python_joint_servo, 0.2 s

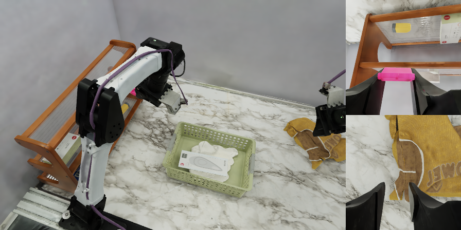R joints -8 130 121 -56 -21 -37, 518 -339 122, 45 30 -84, 54 -84 -1, 35. L joints -13 119 119 -84 -20 90, 426 303 194, 15 32 -93, -97 23 -8, 35. Camera -109 10 753, 63 21 -75, 32 -95 0
right.servo_j([-0.138, 2.261, 2.105, -0.975, -0.370, -0.650])
right.gripper.move(0.035)
left.servo_j([-0.222, 2.081, 2.074, -1.474, -0.343, 1.576])
left.gripper.move(0.035)

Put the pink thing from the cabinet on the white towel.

right.gripper.move(0.036)
left.servo_j([-0.301, 2.114, 2.097, -1.524, -0.279, 1.446])
left.gripper.move(0.031)
